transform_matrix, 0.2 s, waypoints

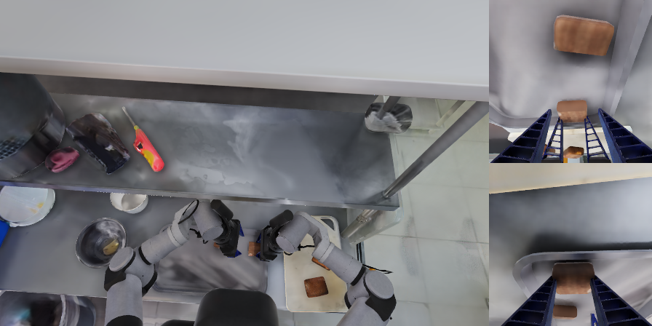R 359 -80 20, 0 29 -96, -100 0 0, 43. L 366 -15 48, -3 -34 -94, 100 -7 -1, 65. Camera 79 -28 1237, 47 2 -88, 6 -100 2
right matrix: 0.001 -1.000 0.002 0.359 -0.956 0.000 0.294 -0.080 -0.294 -0.002 -0.956 0.020; gripper: 0.043
left matrix: 0.067 0.997 -0.032 0.366 0.937 -0.074 -0.340 -0.015 -0.342 -0.007 -0.940 0.048; gripper: 0.065

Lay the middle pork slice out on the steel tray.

right matrix: 0.001 -1.000 0.001 0.359 -0.955 -0.001 0.295 -0.080 -0.295 -0.002 -0.955 0.020; gripper: 0.039
left matrix: 0.029 1.000 -0.009 0.358 0.940 -0.031 -0.341 -0.051 -0.341 0.002 -0.940 0.037; gripper: 0.066
